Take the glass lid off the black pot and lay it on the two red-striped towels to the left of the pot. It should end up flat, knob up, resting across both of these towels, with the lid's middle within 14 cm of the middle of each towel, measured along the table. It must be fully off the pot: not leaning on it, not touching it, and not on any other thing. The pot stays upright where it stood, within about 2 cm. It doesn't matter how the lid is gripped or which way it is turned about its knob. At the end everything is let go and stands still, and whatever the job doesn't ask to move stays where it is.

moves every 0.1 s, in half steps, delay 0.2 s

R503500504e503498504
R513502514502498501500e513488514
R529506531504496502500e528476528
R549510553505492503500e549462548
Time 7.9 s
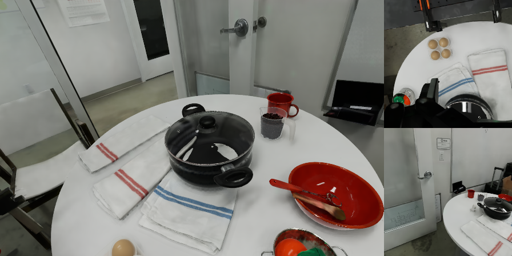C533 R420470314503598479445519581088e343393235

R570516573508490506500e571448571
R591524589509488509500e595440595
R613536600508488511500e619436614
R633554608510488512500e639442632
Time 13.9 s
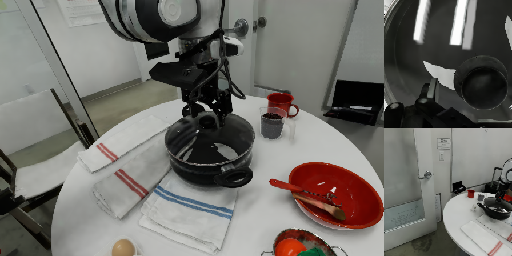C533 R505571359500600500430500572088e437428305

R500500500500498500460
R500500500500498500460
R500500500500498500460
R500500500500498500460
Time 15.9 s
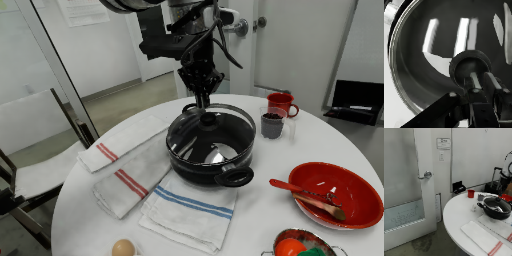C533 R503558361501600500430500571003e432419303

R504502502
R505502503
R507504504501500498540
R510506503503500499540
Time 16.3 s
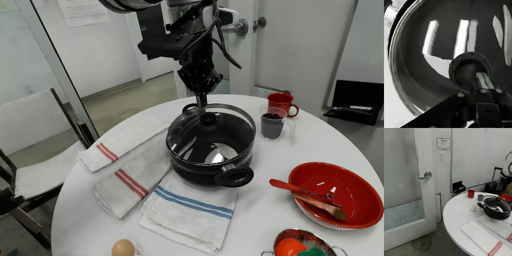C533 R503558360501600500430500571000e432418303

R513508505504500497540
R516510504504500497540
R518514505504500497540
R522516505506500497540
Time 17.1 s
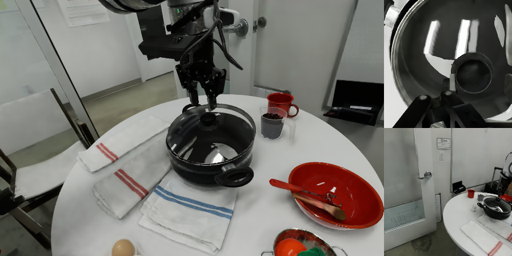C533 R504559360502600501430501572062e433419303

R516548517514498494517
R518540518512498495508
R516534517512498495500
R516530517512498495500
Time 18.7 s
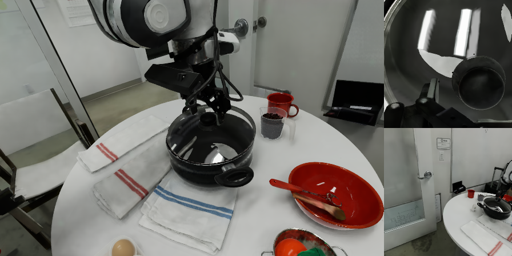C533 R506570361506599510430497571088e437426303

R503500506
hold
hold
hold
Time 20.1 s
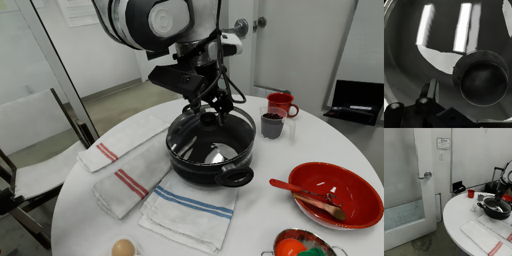C533 R507570363506599511430496571085e438427303

R495498493498500499460
R497498494498500499460
R496496495498500499460
R496496495498500499460
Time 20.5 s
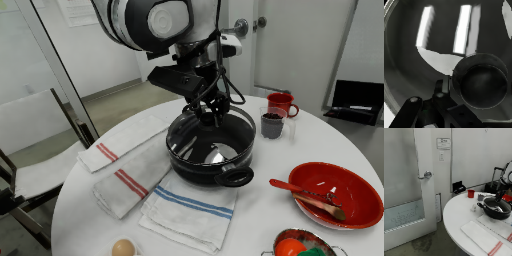C533 R506571362506599511430496571057e438427303

R497498494498500499460
R496502495500500500460
R496500495500500500460
R496500495500500500460
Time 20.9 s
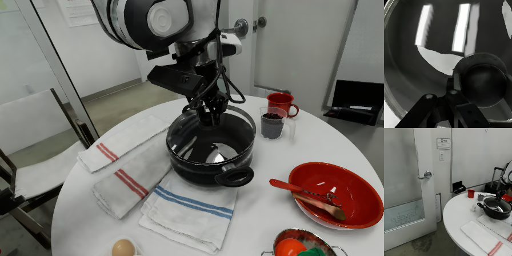C533 R506570362506599511430496571046e438427303

R496502495
R496500495
R496500495
R496500495
R496500495
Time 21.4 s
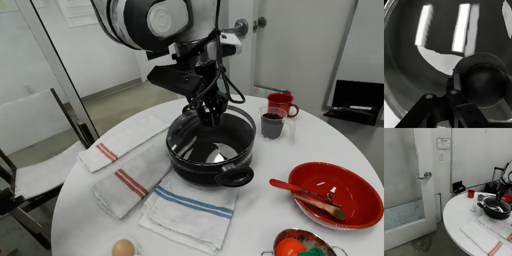C533 R506570362506599511430496571046e438427303

R496502495
R497502496
R497502496
hold
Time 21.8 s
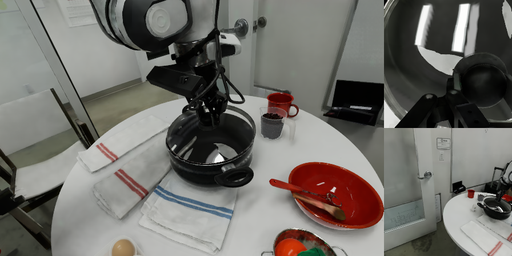C533 R506570362506599511430497571046e438426302

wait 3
R499490497496500503490
R499478497494500503490
R496456498490500506490
R496434500485500508490
R490406506482502509490
R487380516482502509490
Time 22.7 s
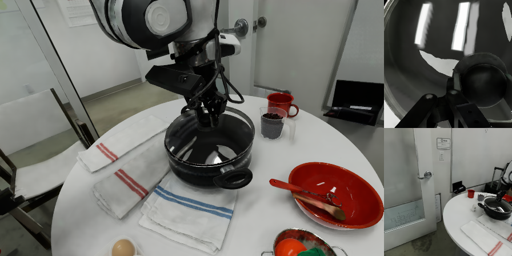C533 R504570360503600507429497571046e436425303

R497392523487502502490
R508414524494502499490
R517440520
R518462514
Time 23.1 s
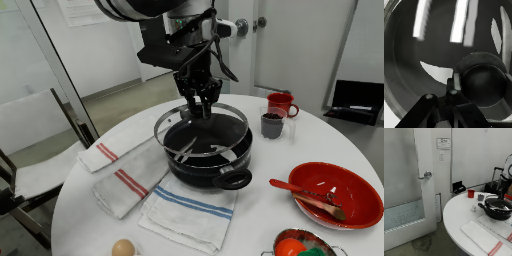C533 R500560360498600500429499571046e433420303

R519468512
R518468516
R518468518
R515472519
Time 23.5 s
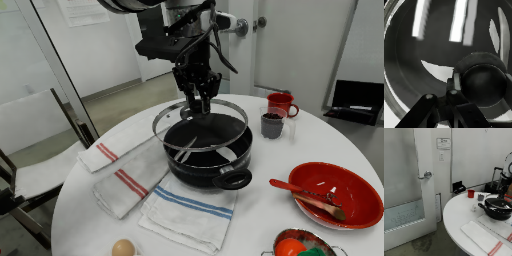C533 R501558360498600499430499571046e431418303

R510482515
R505494507
R501504503
R500508500
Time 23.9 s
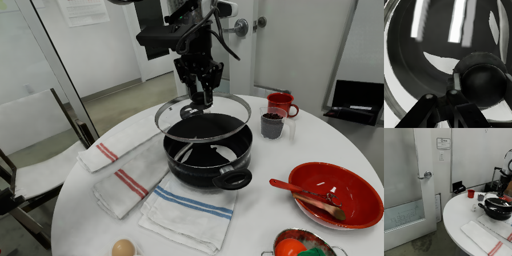C533 R503554362500600499430500572046e431417303

R500508500
R500508500
R502508501
R502508501
R502506501
R502504501
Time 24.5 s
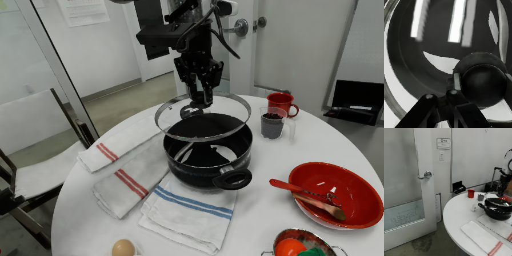C533 R502554362500600499430500572046e431417303

R504502502
R505500503
R476492508
R447486511
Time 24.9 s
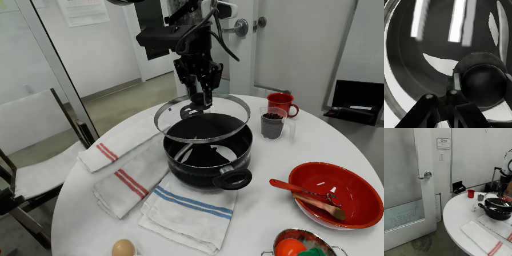C533 R502555362499600499430500572046e430417303

R417482513
R395476510
R384470507
R406468498
R407470492
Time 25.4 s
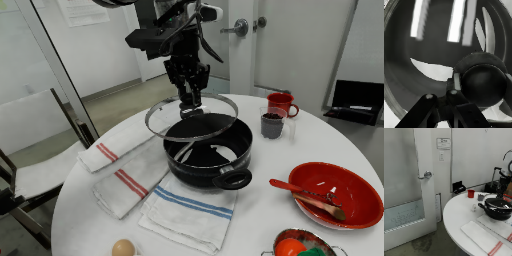C533 R492555366498600499430500571046e427415304

R407472492
R398476492
R413478493
R409480493
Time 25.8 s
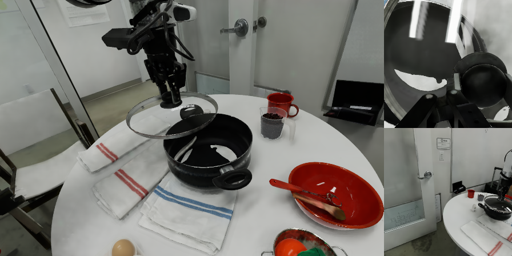C533 R480554367498600498430500571046e422410305

R406482494
R399486494
R416484492
R413490493
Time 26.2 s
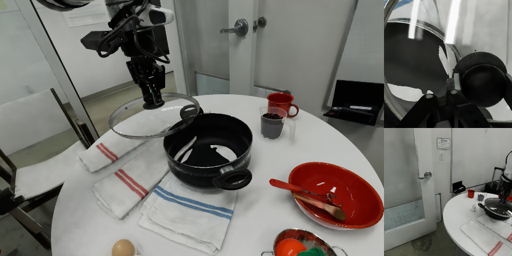C533 R468554369498600498430500571046e417407306

R411494494
R403500495
R420498494
R421508492
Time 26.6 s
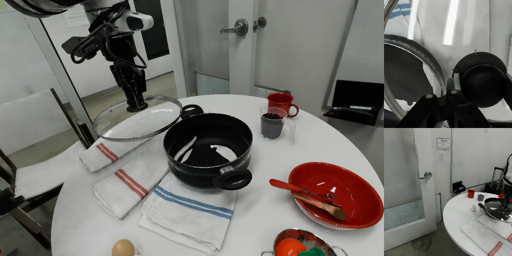C533 R456556370499600498430500571046e413405307

R424516494
R420528494
R436524493
R447542493
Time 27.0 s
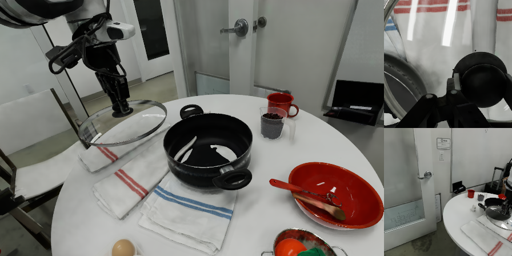C533 R444559371499600498430500571046e409405310

R458560494
R463576494
R472566492
R480572494
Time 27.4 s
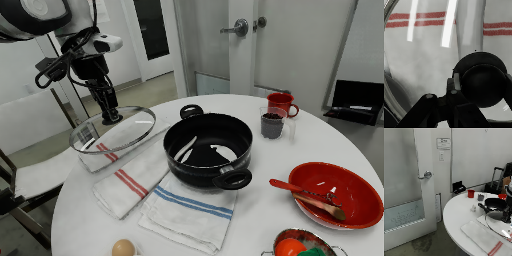C533 R436566371498600498430500571046e408408314

R489578499
R496584503
R501574503
R503570504
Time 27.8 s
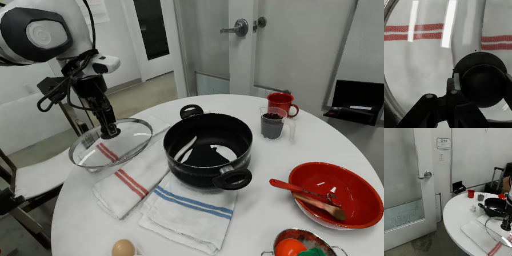C533 R432577370498600498430500571046e409416320

R505560503
R507550504
R507542504
R506536501
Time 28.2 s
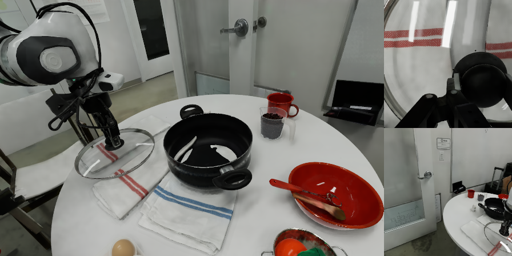C533 R431587370498600498430500571046e411423324

R506530501
R504524500
R504522500
R505520498
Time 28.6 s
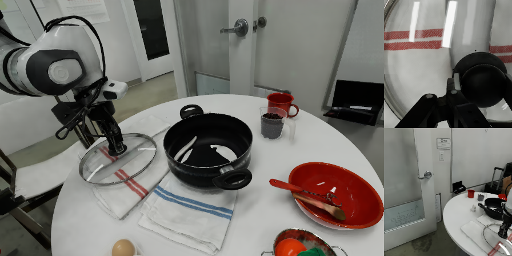C533 R432592371498600498430500571046e412428327

R504520497
R504514497
R504510497
R505506496
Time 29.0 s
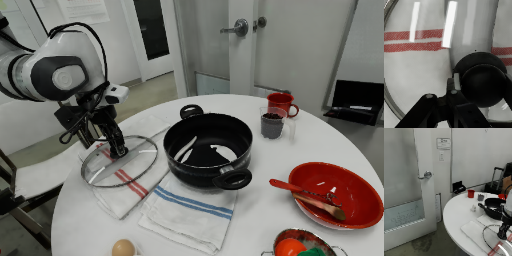C533 R432595371498600499430500571046e412430328

R503506495
R503506495
R503506495
R501504494
R501504494
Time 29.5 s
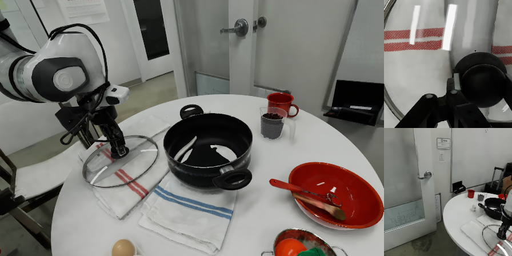C533 R432595371499600499430500571046e412431328

R499504493
R499502493
R499502493
R499502493
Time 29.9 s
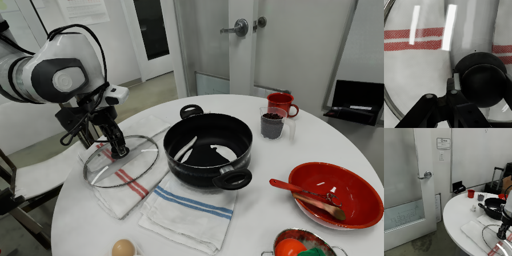C533 R432595372500600500430500571046e412431328

R499502493
R499502493
R499502493
R499502493498500499540
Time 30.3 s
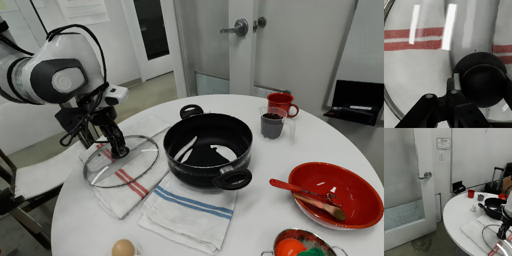C533 R432595371500600500430500571046e411431328

R499502493498500499540
R499502493497500501540
R497500501500500500535
R495476509500500500527
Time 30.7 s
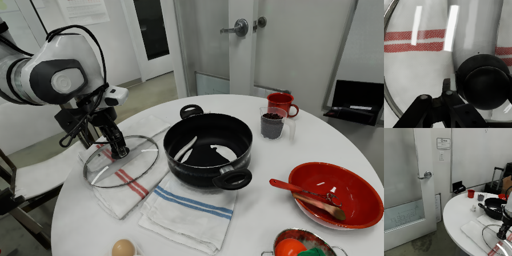C533 R433596370500600499430501572061e411431329

R496454512502500501518
R492410507502500501509
R489368499
R475336483
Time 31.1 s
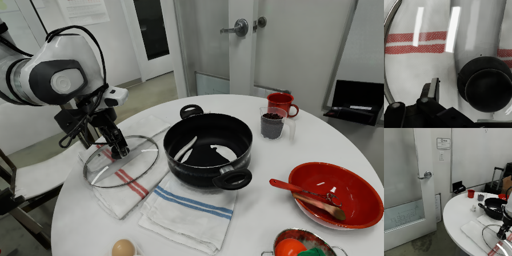C533 R433594370501600500430501571088e410428327

R474362477
R463356467495500504500
R467398469494500503500
R473430474494500503500
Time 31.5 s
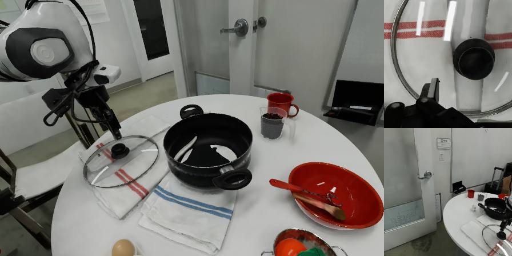C533 R432577370502600502430500571087e407416321

R478458482495500504500
R484476487
R489484490
R491484495
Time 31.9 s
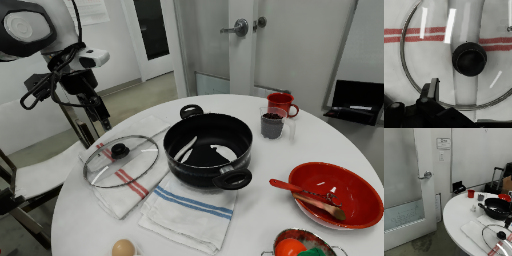C533 R430570368501600501430501571087e404409317

R494482499
R496484500
R498488499
R501494498
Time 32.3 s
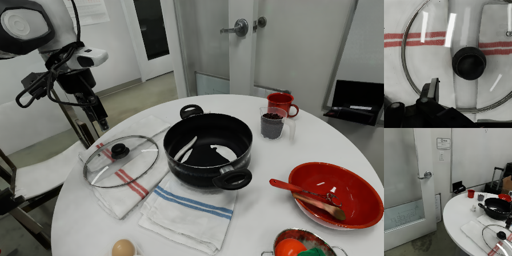C533 R429568368500600499430501571087e404408316

hold
R503504499
R501506498
R500504500
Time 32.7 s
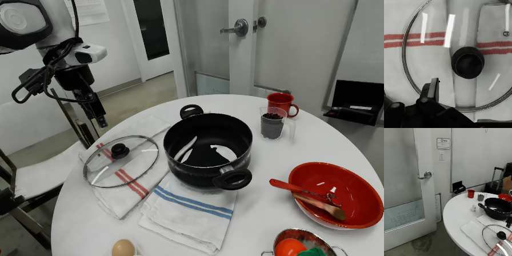C533 R429567367500600499430500572087e404407315

R501504503
R501504503
R501504503
R503504504
R503504504
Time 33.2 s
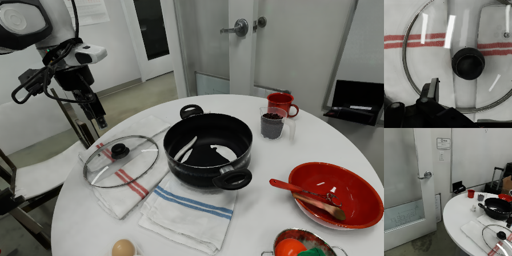C533 R428567367500600499430500571087e404407315

R503504504
R503504504
R503504504
R503504504
R503504504
R503504504
R503504504
R503504504
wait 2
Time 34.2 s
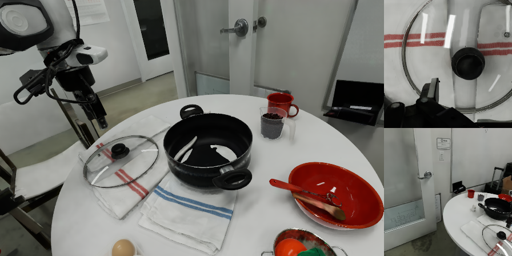C533 R429568367500600499430500571087e404407315

done
